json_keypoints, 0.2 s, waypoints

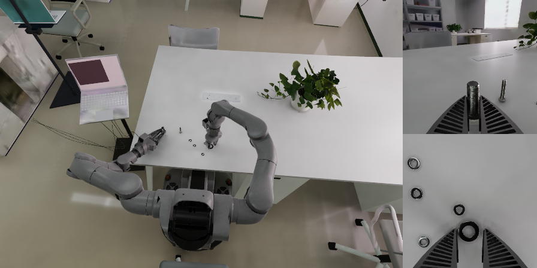R 510 -68 19, 0 0 -100, 63 -77 0, 41. L 559 260 66, 84 -47 -27, -49 -87 0, 18. Camera -170 -23 1293, 51 2 -86, 8 -100 3
{"right": {"points": [510.5, -68.0, 139.2, 490.5, -44.4, 19.3, 529.5, -91.9, 19.2]}, "left": {"points": [458.3, 316.5, 98.1, 549.8, 243.3, 66.1, 568.4, 276.3, 66.0]}}

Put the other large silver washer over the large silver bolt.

{"right": {"points": [511.3, -64.0, 141.2, 492.0, -39.2, 21.2, 531.7, -87.5, 21.2]}, "left": {"points": [458.4, 316.3, 98.2, 554.3, 250.8, 66.2, 564.1, 268.3, 66.2]}}
